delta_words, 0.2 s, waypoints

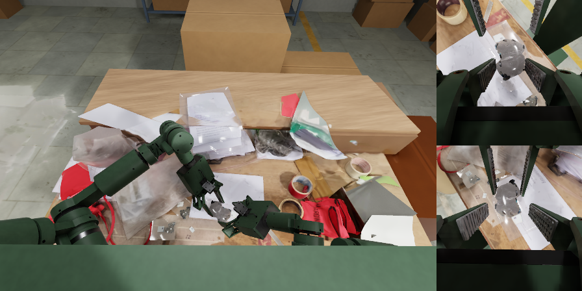R 38 723 229, -43 84 33, 61 0 79, 73. L -6 742 261, 36 88 -31, -64 -1 -77, 55. Base. Head 0 54. Camera 849, 0 81 58, 100 -1 0

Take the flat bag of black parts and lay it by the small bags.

R right 30 up 30 near 10 tipnear 2 cw 4 tipleft 1 open 1 L left 10 near 5 ccw 6 tipright 1 close 6 B500500500 E500499
